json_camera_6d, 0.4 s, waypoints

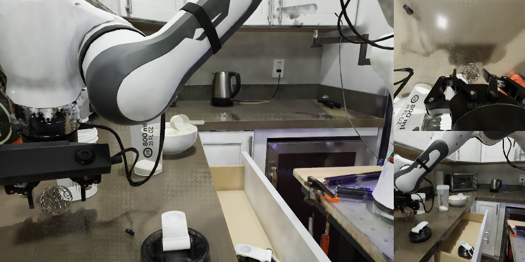R -245 122 496, -19 81 56, -91 6 -40, 76. Camera 270, 0 -97 -25
{"arm": {"position": [-0.245, 0.122, 0.496], "rotation": [0.357, 0.589, -0.725, -0.914, 0.060, -0.401], "gripper": 0.076}}

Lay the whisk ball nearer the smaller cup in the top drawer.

{"arm": {"position": [-0.249, 0.126, 0.497], "rotation": [0.359, 0.584, -0.728, -0.910, 0.044, -0.413], "gripper": 0.076}}
